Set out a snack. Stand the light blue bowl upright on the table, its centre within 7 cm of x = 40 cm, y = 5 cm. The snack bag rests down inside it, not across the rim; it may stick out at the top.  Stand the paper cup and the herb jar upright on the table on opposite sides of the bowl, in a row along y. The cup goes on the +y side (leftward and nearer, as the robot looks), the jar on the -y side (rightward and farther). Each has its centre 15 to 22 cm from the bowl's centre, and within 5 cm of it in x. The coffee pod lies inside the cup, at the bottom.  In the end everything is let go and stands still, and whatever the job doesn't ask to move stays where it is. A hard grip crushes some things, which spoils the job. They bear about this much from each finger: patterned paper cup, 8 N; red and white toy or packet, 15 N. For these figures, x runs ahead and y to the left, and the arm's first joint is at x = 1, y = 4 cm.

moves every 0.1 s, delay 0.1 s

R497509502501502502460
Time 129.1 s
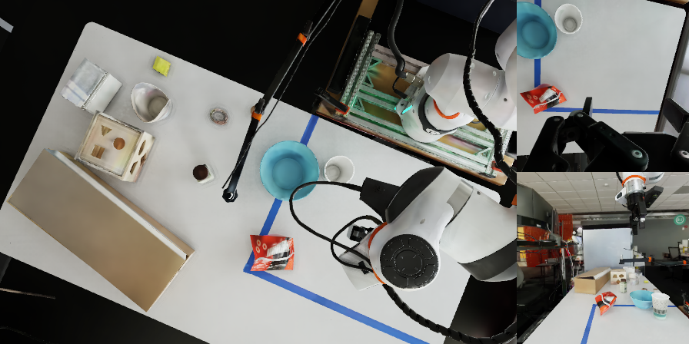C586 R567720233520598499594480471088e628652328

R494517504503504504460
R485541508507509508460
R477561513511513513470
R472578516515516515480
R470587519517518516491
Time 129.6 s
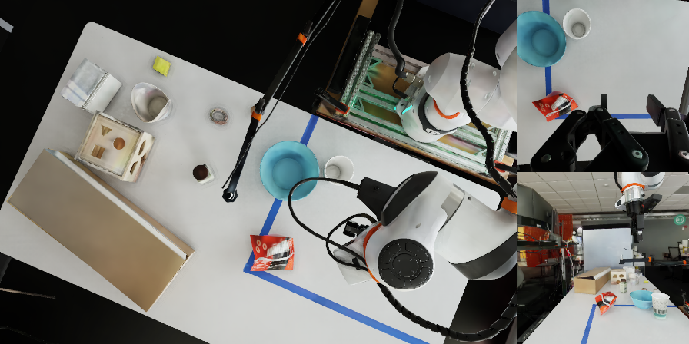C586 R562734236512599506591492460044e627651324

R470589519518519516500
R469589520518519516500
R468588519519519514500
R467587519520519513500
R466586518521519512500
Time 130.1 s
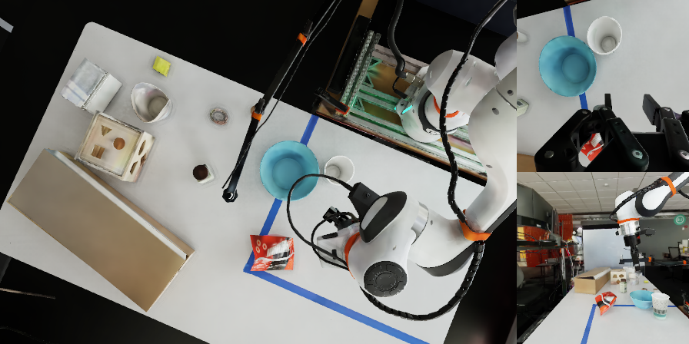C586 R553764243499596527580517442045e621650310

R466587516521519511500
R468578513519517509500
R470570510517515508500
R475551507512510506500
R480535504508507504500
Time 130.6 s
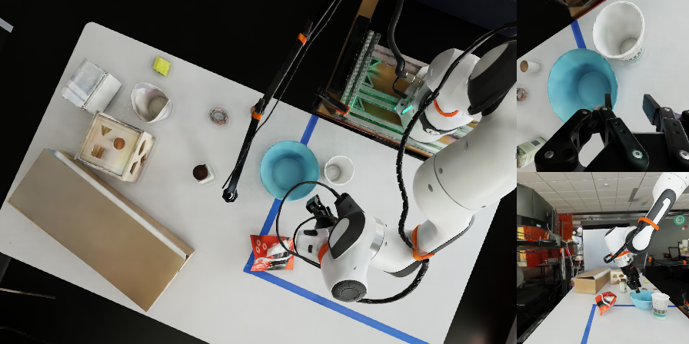C586 R544796251498586552563542434045e606656285

R485518502504504503500
R488505500501502503500
R490499500
R492497500
R494497501
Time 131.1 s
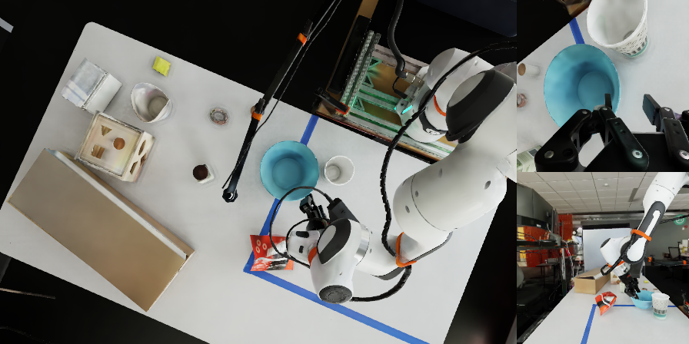C586 R542801251498584555560544434045e601661278

R495498501
R496498501
R497498501
hold
hold
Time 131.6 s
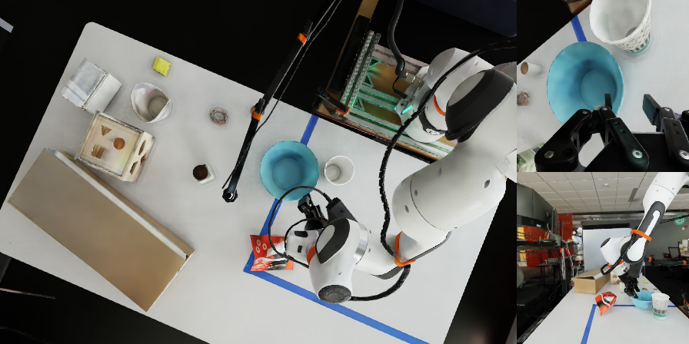C586 R540800251497584555559545433045e600661278

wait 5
R502500501
R502501501
R502501501
R502501501
R502500501
hold
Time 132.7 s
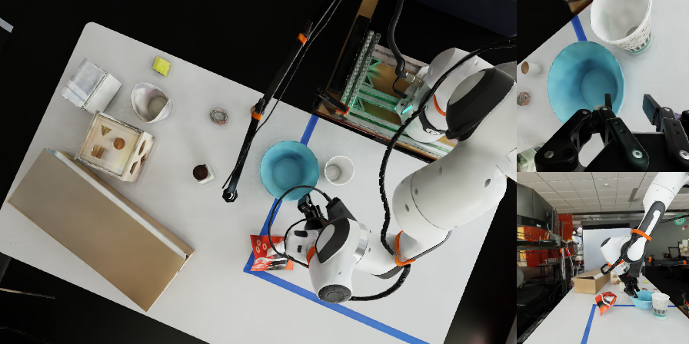C586 R540800251497584554559545433045e601661278

hold
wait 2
R500510505
R500519511
R499533520
R497544528
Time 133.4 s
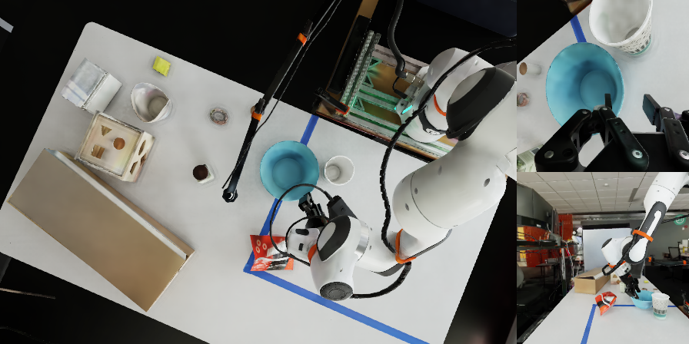C586 R541803253497584554560545433045e600661278

R495543526
R495537522
R495524512
R494514505
R494508501
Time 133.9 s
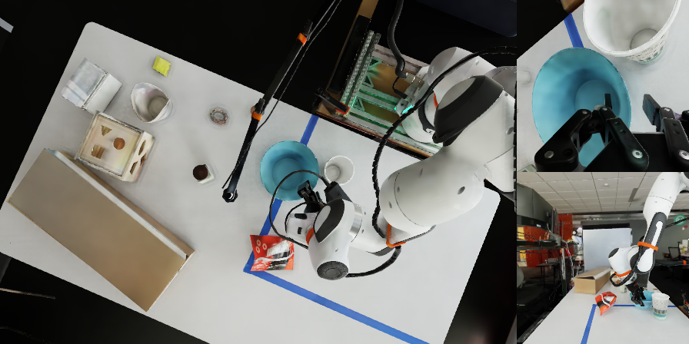C586 R541814261497584554560545433045e596664275

R494505500
R494505500
R494505500
R494505500501501500460
R495504500501500500460
R496503499501500500460
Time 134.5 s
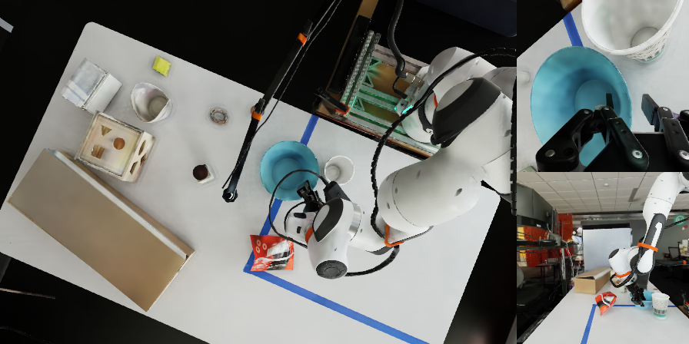C586 R540815261497584554559545433032e596664275

R498502499501500500469
R499500499500500500480
R500499500500500500490
R501499501
R502499501
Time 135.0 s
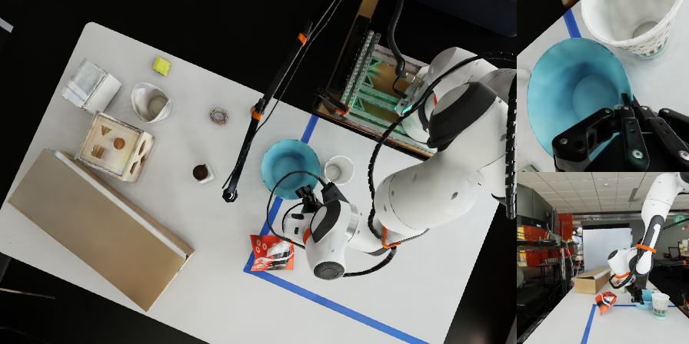C586 R539815261497584555559545434004e595665274

R502499501
R502499501
R502499501
R502499501
R502499501
R502499501
R502499501
R502499501
R502499501
R501499501
R501499501
R501499501
R501499501
R501498500
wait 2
R499498499
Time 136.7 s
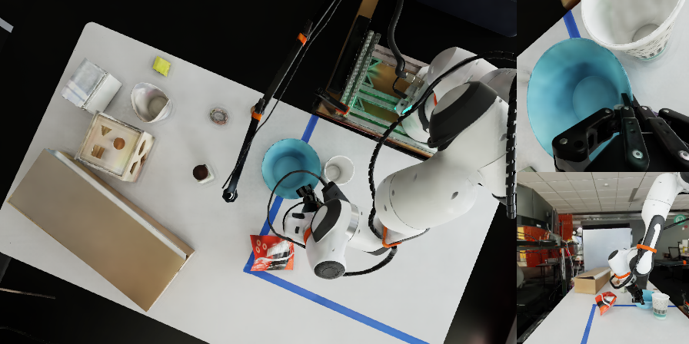C586 R540815261497584554559545433004e596665274

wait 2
R500491499
R500482499
R495464485501497500497
R492448471501494499497
R486438452501490499497
R484435438501488498497
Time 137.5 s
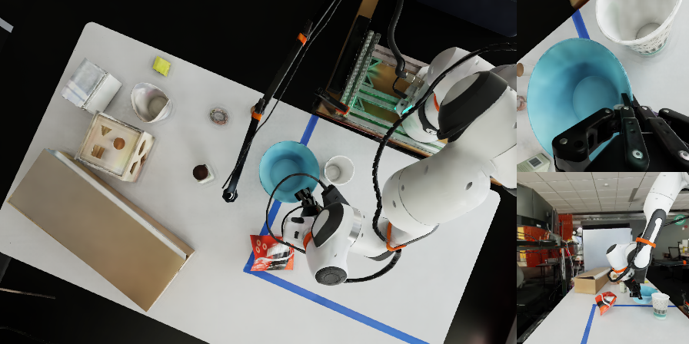C586 R536803255494584554561546435004e599662277

R483438432501487498497
R483444432502487497497
R492457438502490497497
R501468444502492497497
R525488450503496497497
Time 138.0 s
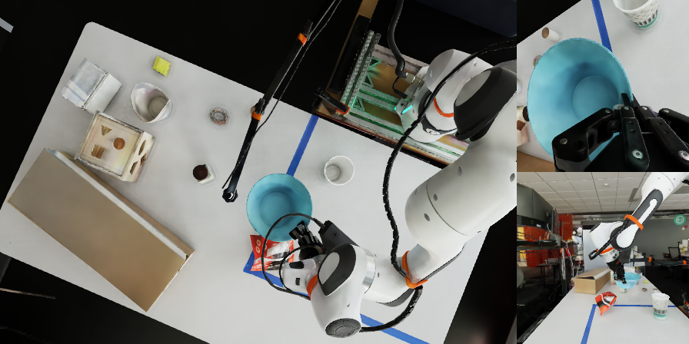C586 R531782234486585551568546443004e604660278

R546504453503498497497
R565521459503502497497
R576531465503505498497
R580538473503507499497
R582541480503508499497
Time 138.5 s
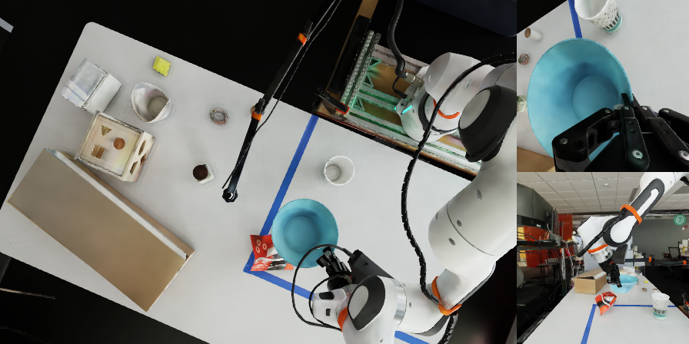C586 R551783219488585551569544443004e607661274

R582542484503509500497
R582542485502510500497
R580543484502509500497
R579544483501509500497
R564547485500507500497
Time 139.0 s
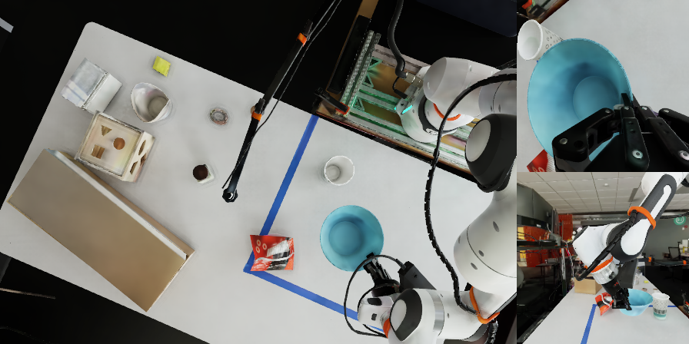C586 R585797213494584555562546437004e612664266

R549549487500506500497
R528546491500505499497
R514542494500503499497
R506534494
R504528494
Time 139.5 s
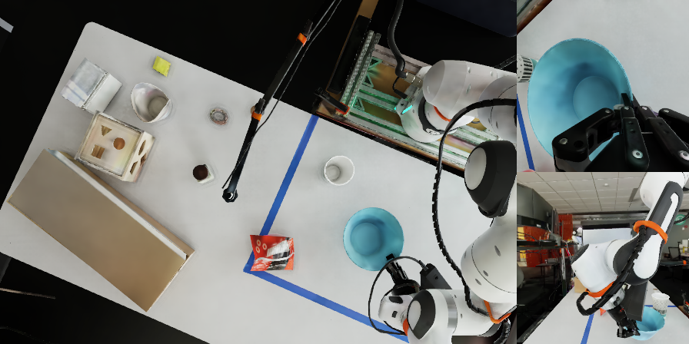C586 R597810211496583555560546434004e614669259

R503520493
R502515492
R502511492
R501510492
R502510493
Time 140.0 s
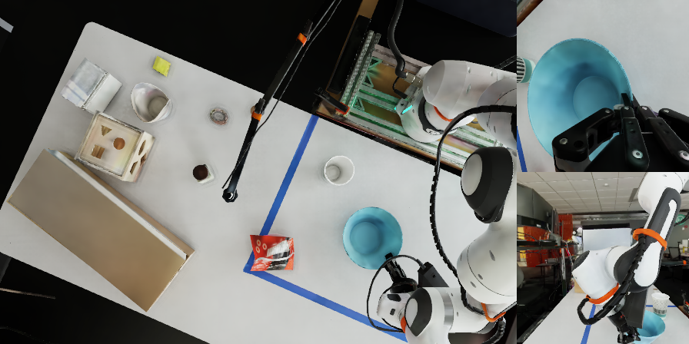C586 R597812211496584555560546434004e613671257

R502511494
R502510495500502500527
R502508496500501500527
R501504497500501500525
R501501498500500500514
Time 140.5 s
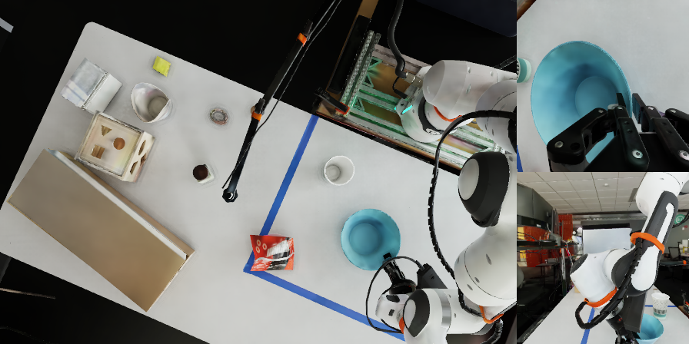C586 R597815210497584555559546433026e613672256

hold
hold
R501499501
R501499502
R500499502
R500499502
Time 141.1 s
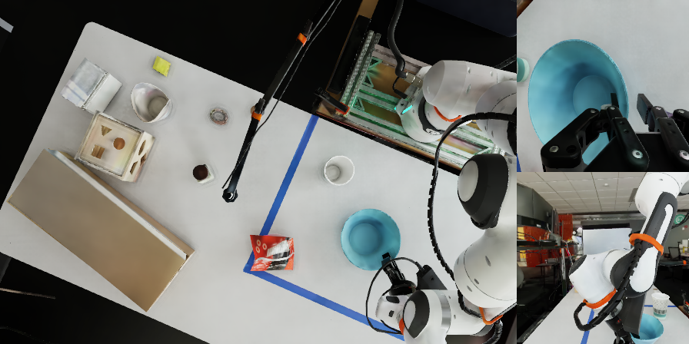C586 R597815209497584555559546433031e613672255

R500499502
R500499502
R500499502
R500499502
R500499502
R500499502
R500499501
R500499501
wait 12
R500492495
R501485490
R499475486500500499500
R498468484501500498500
R483465498504500490500
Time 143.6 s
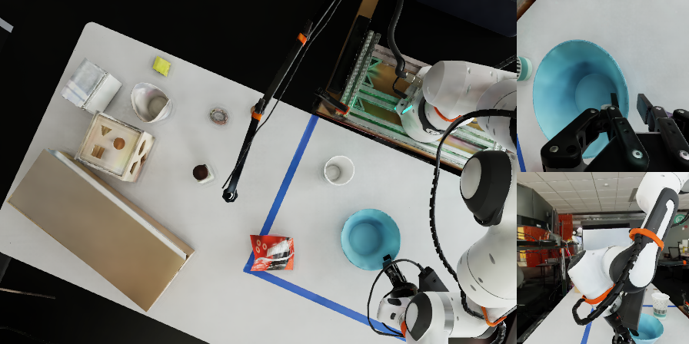C586 R597810207497584554559545433031e612671257

R469466514506501484500
R450472534509502476500
R437477548510502472500
R433484556510503469540
R435488558510504468540
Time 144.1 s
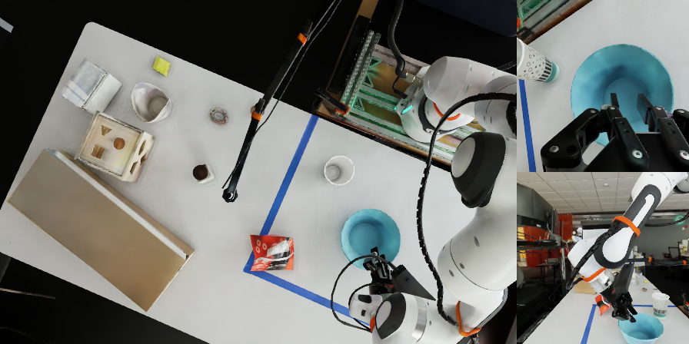C586 R580799221519576562568536436033e605670261

R440496558509505468540
R442503557509506468540
R444512557507508469535
R445517558506510469525
R452520552504510472515
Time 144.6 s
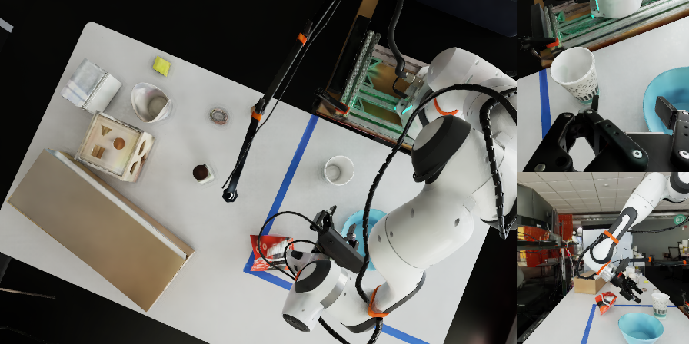C586 R558796247550557565572515432083e588676264

R458520546503510475506
R472518531503507482500
R483516519502505487500
R491511506501502492500
R495507498501500495500
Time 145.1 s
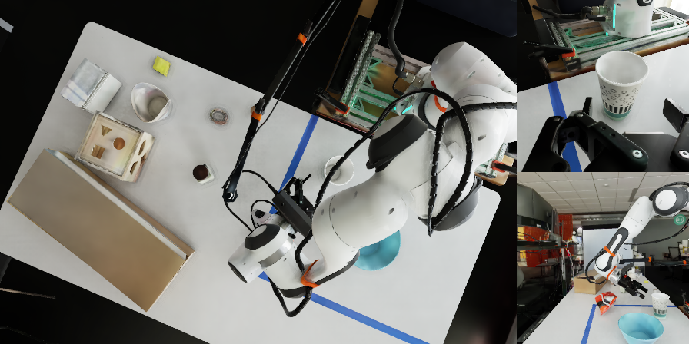C586 R548801263567543560566501425088e575687264

R496504495501500497500
R496503495
R497503496
R497504497
R498505498
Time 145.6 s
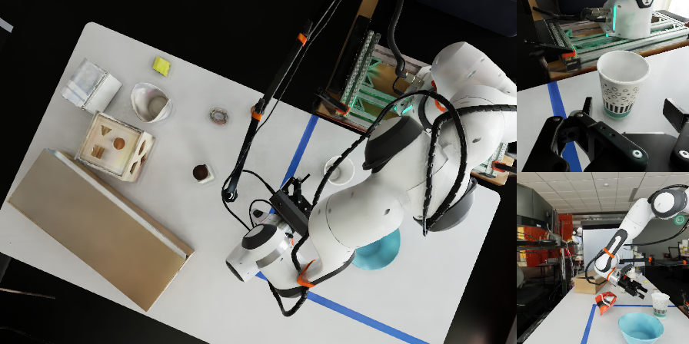C586 R548801262568542560566501425088e574689264

R498505498
R499503499
hold
hold
R500498501
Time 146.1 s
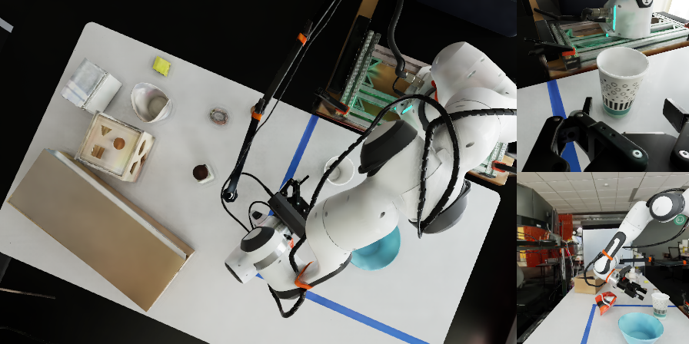C586 R548802261568540561567500425088e572692263

R500498501
hold
R501498501
R501498500
R501498500
R501498500
R501498501
R501498501
hold
R501499501
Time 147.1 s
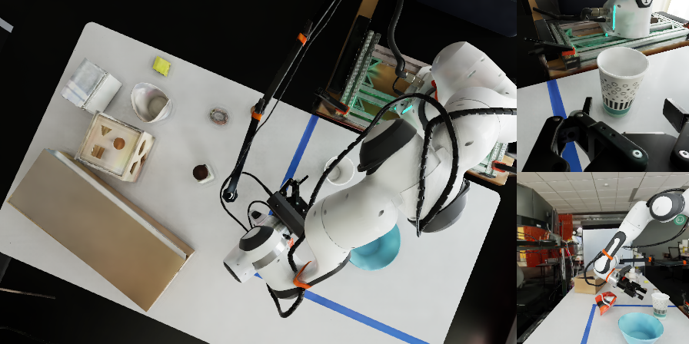C586 R547802261569541560566500425088e572692263

R502500502
R502500502
R501501501
R501501501
hold
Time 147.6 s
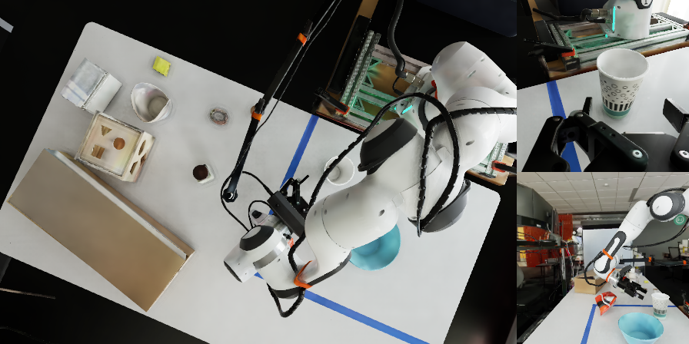C586 R548802262569540560566500425088e572691264

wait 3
R507505506
R515509513
R524515521
R530519527
R532519528
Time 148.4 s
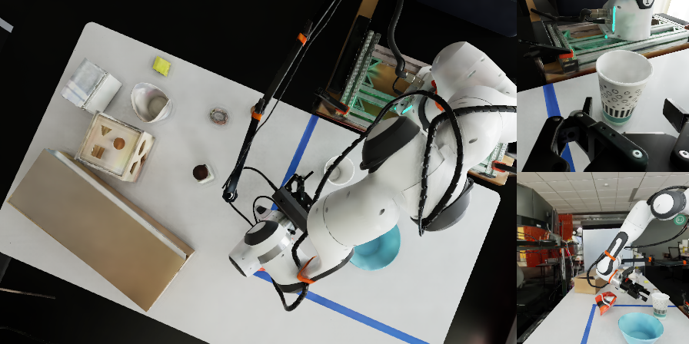C586 R553805266569539560566499425088e573689264

R531518528
R525514523
R520511519
R511506512
R504503506500499503500
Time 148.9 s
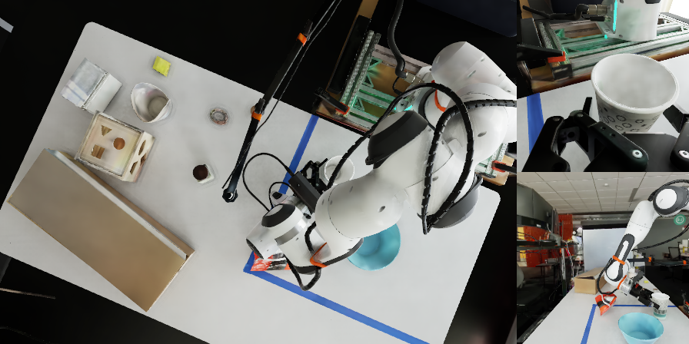C586 R563811275570539560565498424088e575686266

R499501502500499503500
R497501500500499503500
R496502500500499503500
R496502500500499503500
R497502501
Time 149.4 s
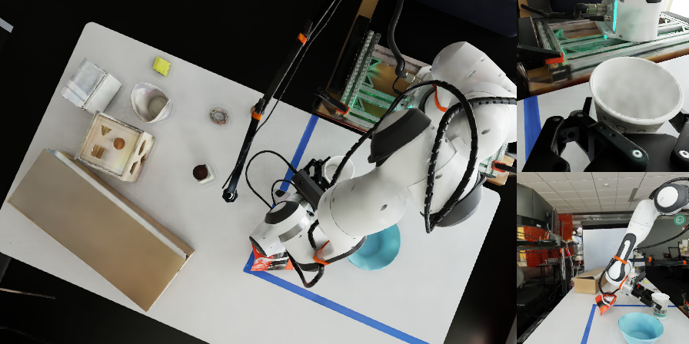C586 R564811275570540560566498424088e576684266

R497501501
R498500502
R498500502
R499500502
hold
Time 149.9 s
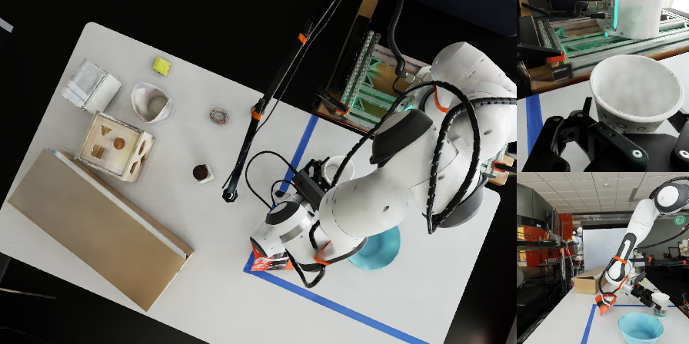C586 R563811275569541560566500425088e576684266

hold
hold
R500500500500499500490
R500500500500499500490
R500500499500500500492
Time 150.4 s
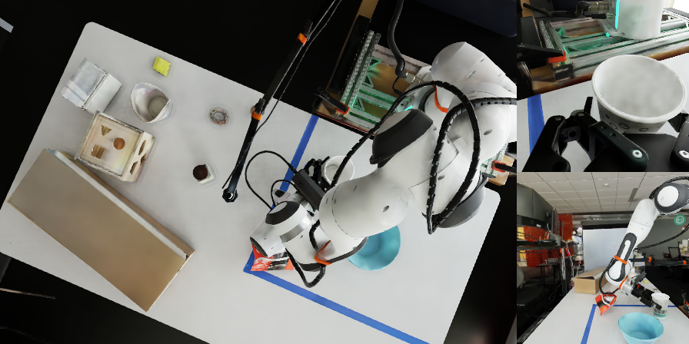C586 R563811276568541561566500425078e576684266

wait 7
R500494500
R500487500
R500479500
R501472501
R504465499501499499500
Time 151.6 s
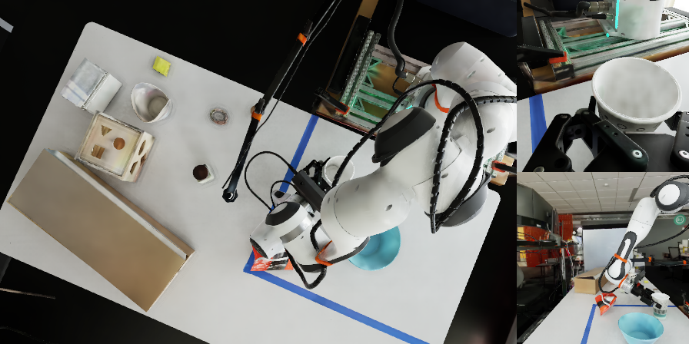C586 R563809275568542560566500425078e577682267

R506461497
R517456480502493498500
R527453465502488498500
R534455454502484499500
R537459450502482499500
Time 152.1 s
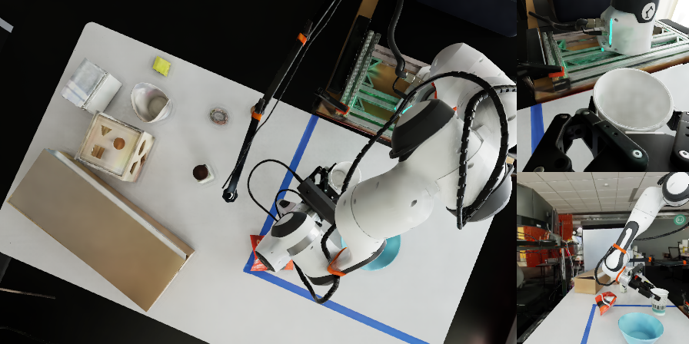C586 R568794266563542565572499430078e585675268

R529468461502486499500
R519476474502490499500
R507485488502495498500
R499491497502499498500
R496494501503500498500
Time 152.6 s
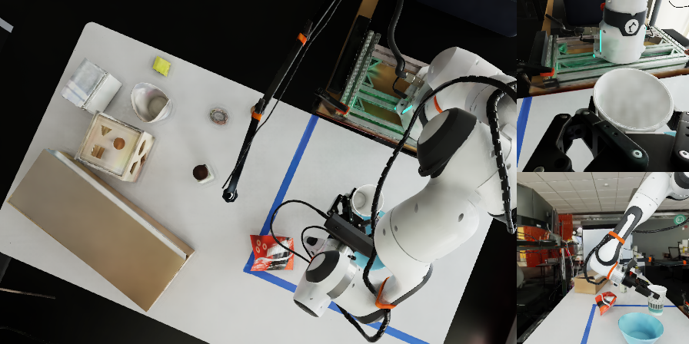C586 R577787254553543573581500441078e593671266

R496494502503500498500
R496494501503500498500
R496495501502500498500
R496497500
R497499499
hold
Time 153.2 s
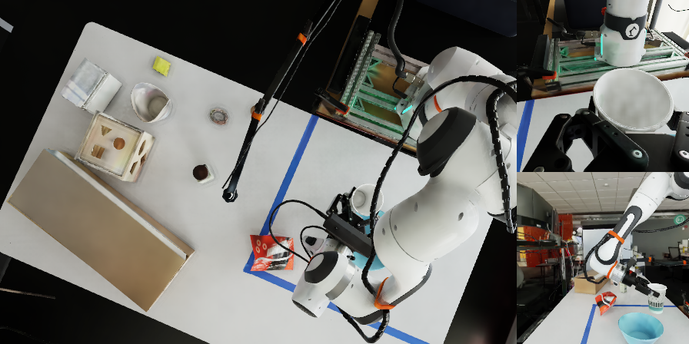C586 R576785255554542573581501441078e593671266

R500502499
R500502499
hold
hold
hold
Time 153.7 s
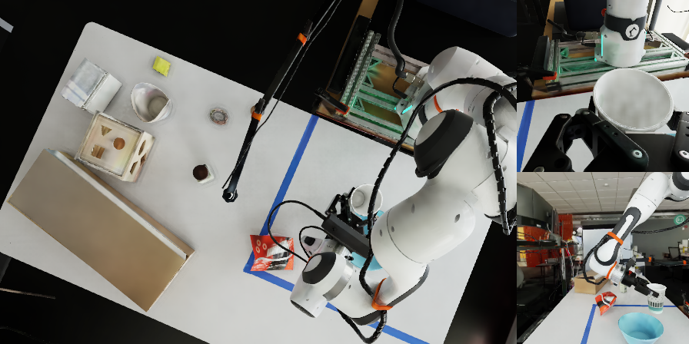C586 R575786255554541574581501441078e592672265

hold
hold
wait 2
R504496495500499500500
R508493489500497500500
R518483472500492500500
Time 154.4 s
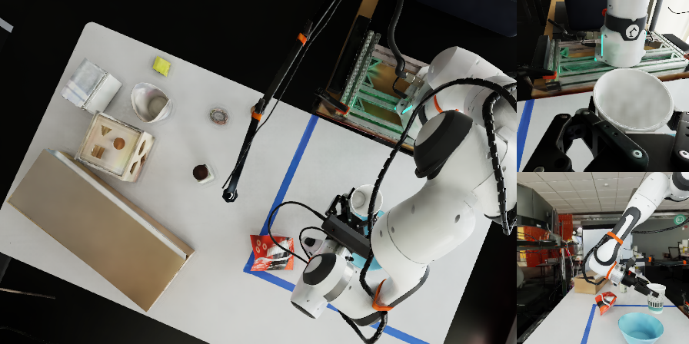C586 R576785254553540574581499442078e593672265

R526475458500488501500
R537472445500484502500
R545474439500482503500
R555488439501482503500
R561502441501483503500
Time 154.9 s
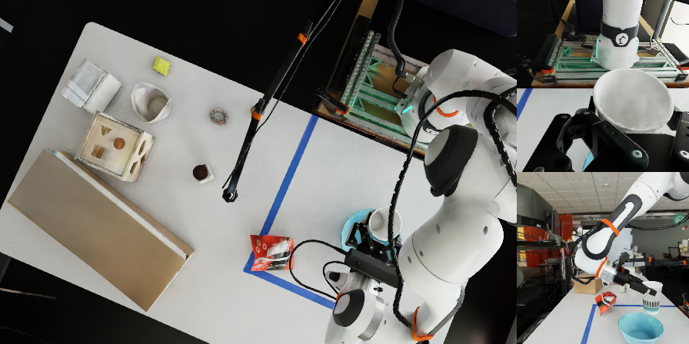C586 R589776236538541583592497460078e600674259

R566523448502485503500
R570538452503488502500
R571549457503490501500
R572555458502491501500
R562557463501493502500
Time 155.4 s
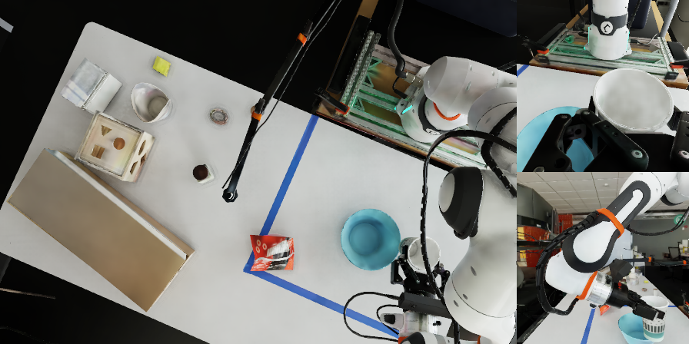C586 R614785219518540590598498481078e609683248

R553557467500495502500
R535552476
R520548483
R509542489499503502500
R505537492499504503500
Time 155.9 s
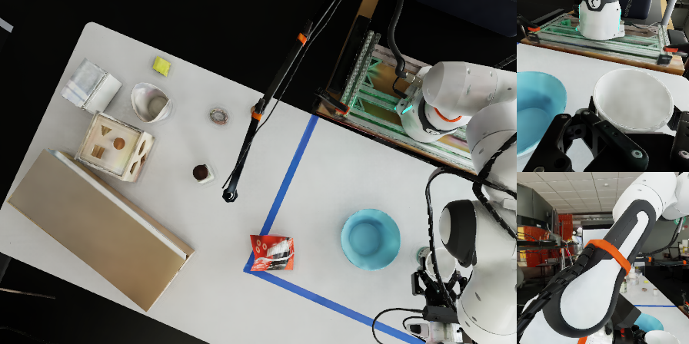C586 R626802212512539591599498488078e614697237

R504532493498503503500
R504529494498503503500
R504522495498503503500
R503516496498502503500
R503512496498502504500
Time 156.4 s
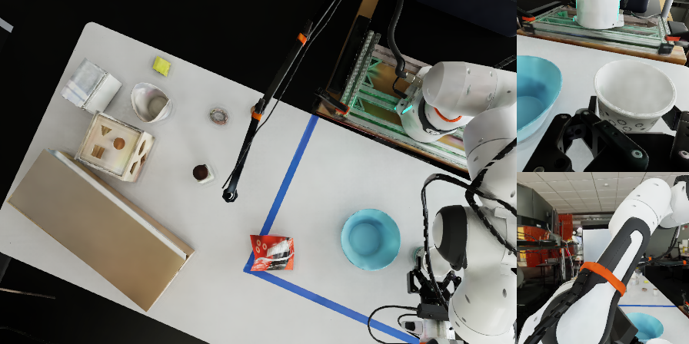C586 R627808211513539591599497487078e614702235

R503510496498502504500
R503509497498502504500
R503510498498502503500
R504508499499502503510
R504506500500501502510
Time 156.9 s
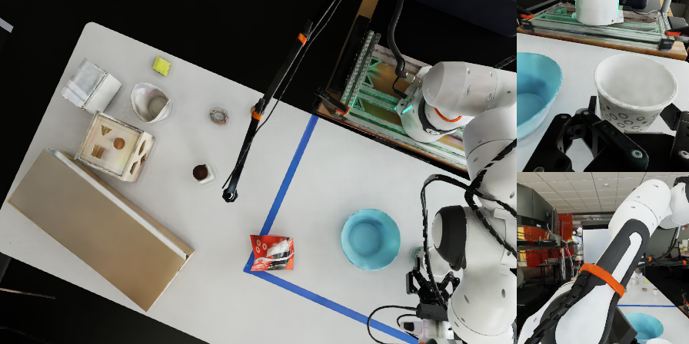C586 R626810210513540591599499486080e614703235

R505503500500501501508
R504501500
R502499500
hold
hold
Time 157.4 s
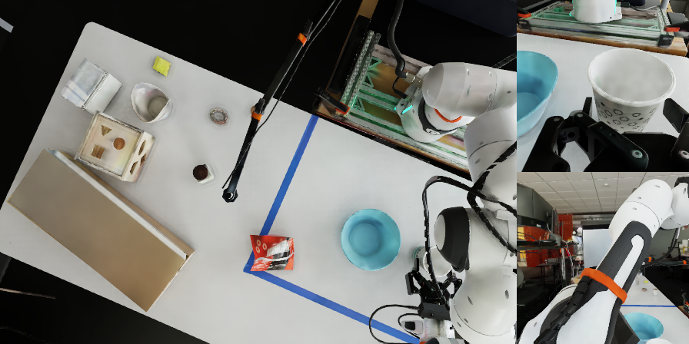C586 R628811210513540591599500485088e615703234

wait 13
R498497494
R496493487
R494489477
R494485470
R492485465
R492487462501500499500
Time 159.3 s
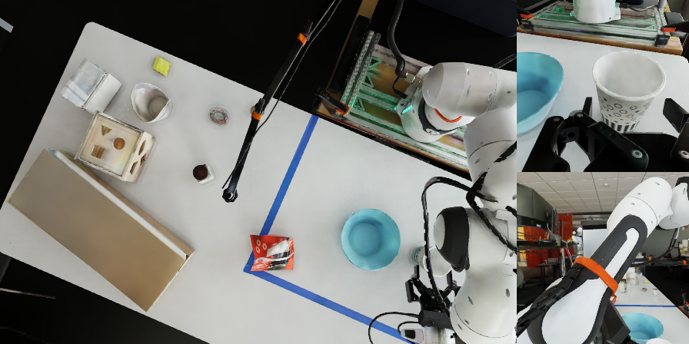C586 R626806203514543589599500484088e614704234

R481492471495507498500
R471494480490513496500
R456495496482522495500
R445495509475528495500
R440491523471532496500
